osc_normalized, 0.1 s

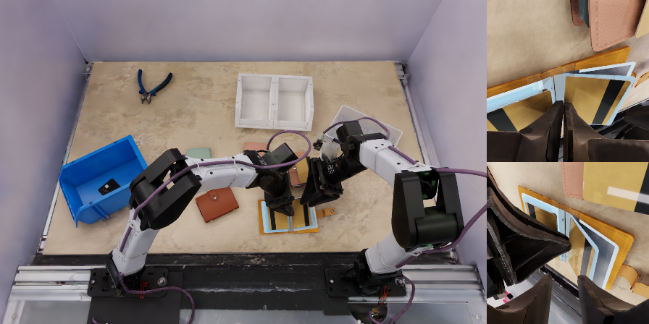R 207 -166 66, -7 62 -78, 5 -78 -62, 25. L 194 -122 18, 1 -46 -89, 4 -89 46, 0. Camera -162 10 959, 48 0 -88, 0 -100 0

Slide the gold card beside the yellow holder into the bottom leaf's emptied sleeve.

[0.002, -0.004, -0.001, 0.004, -0.003, -0.006, 0.40, -0.009, 0.061, 0.042, -0.037, -0.003, -0.003, 1.00]
